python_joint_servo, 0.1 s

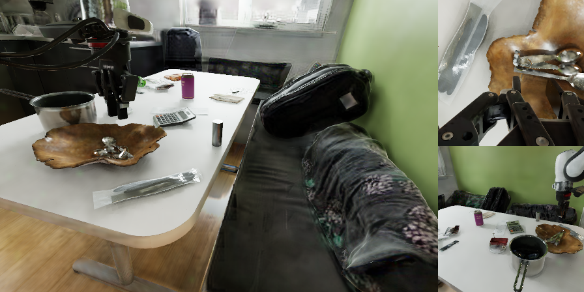R joints 0 11 -1 -135 -6 141 -2, 484 -22 144, -12 -8 -99, -8 99 -7, 35. Camera 260 -494 331, 70 53 -49, 63 -78 6
arm.servo_j([0.003, 0.194, -0.020, -2.352, -0.098, 2.470, -0.030])
arm.gripper.move(0.035)

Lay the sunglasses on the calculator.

arm.servo_j([0.052, 0.138, 0.016, -2.400, -0.155, 2.521, -0.033])
arm.gripper.move(0.030)
